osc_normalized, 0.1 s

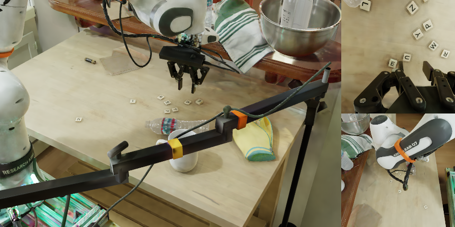R 570 -156 61, -1 2 -100, -22 97 2, 44. Camera -375 -796 811, 64 48 -60, 60 -80 0

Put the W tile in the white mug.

[-0.026, 0.030, -0.004, 0.003, -0.001, 0.120, 0.01]
